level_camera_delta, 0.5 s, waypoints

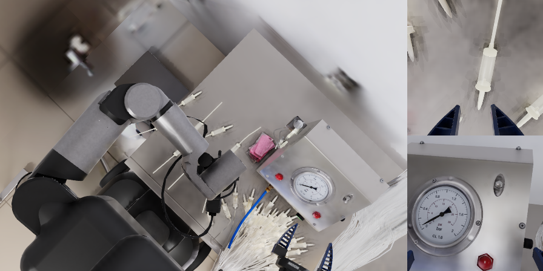R 304 1021 -227, 47 28 84, 87 1 -50, 102. L 52 1167 -56, 2 100 -3, -100 2 8, 27. Camera 1232, 1 100 5, 100 -1 0

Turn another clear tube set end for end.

L488494475503520502501
